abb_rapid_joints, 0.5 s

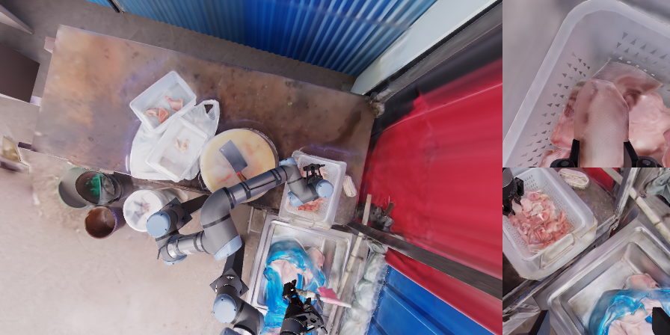R joints -73 -54 -112 -77 83 16, 376 -319 455, 46 1 -89, 0 -100 -1, 87. L joints -106 -139 -63 -66 99 -78, 738 -48 81, 7 14 -99, 88 -47 0, 38. Camera 507 152 1364, 2 3 -100, 78 -63 -1
T_ROB_R: MoveAbsJ [-72.8,-54.4,-112.3,-77.2,82.6,15.7], vmax, fine, tool0;
T_ROB_R: g_MoveTo 87.3;
T_ROB_L: MoveAbsJ [-105.9,-139.4,-62.6,-66.2,98.8,-77.9], vmax, fine, tool0;
T_ROB_L: g_MoveTo 38.4;

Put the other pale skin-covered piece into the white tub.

T_ROB_R: g_MoveTo 87.4;
T_ROB_L: MoveAbsJ [-99.3,-124.4,-69.7,-73.0,98.1,-69.7], vmax, fine, tool0;
T_ROB_L: g_MoveTo 0.2;
